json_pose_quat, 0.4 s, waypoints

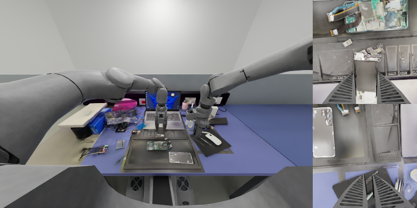R 193 -254 65, -1 0 -100, 100 -4 -1, 16. L 286 -9 21, 0 0 -100, 7 100 0, 48. Base. Camera -236 26 573, 86 0 -51, 0 -100 0
{"right": {"position": [0.193, -0.254, 0.065], "rotation": [0.002, -0.721, -0.693, 0.001], "gripper": 0.016}, "left": {"position": [0.286, -0.009, 0.021], "rotation": [0.001, -0.034, -0.999, 0.000], "gripper": 0.048}, "base": [0.000, 0.000, 0.000]}

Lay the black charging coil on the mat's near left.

{"right": {"rotation": [0.003, -0.721, -0.693, 0.001]}, "left": {"position": [0.284, -0.006, 0.032], "rotation": [0.004, -0.038, -0.999, -0.004], "gripper": 0.046}}
